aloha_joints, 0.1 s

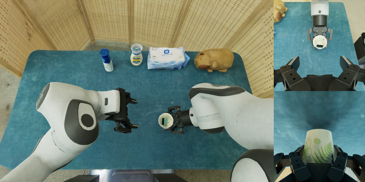R joints -13 13 -1 -151 61 129 -26, 354 -216 50, -1 70 -72, -100 -2 0, 59. L joints -12 -19 -19 -153 -71 136 66, 350 -63 256, 2 -68 -73, -100 -3 -1, 85. Camera 217 -56 846, 36 -2 -93, -2 -100 2
[-0.212, -0.336, -0.326, -2.669, -1.239, 2.382, 1.153, 1.00, -0.227, 0.235, -0.025, -2.635, 1.070, 2.260, -0.449, 0.70]

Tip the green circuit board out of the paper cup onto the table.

[-0.177, -0.401, -0.284, -2.707, -1.148, 2.319, 1.131, 0.99, -0.180, 0.177, -0.008, -2.677, 1.040, 2.378, -0.365, 0.70]
